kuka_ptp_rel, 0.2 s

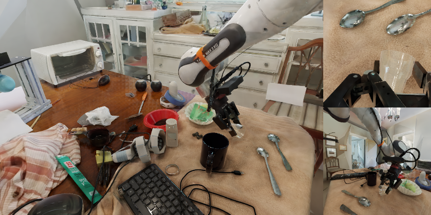R joints 12 47 -31 -93 13 92 -17, 466 -129 51, -68 8 -73, 12 99 -1, 53. Camera 378 533 518, 46 -72 -51, -85 -53 -2

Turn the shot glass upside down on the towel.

PTP_REL {A1 1.35, A2 -6.49, A3 -0.26, A4 -7.76, A5 0.37, A6 8.46, A7 -3.98}
GRIP(12.8)
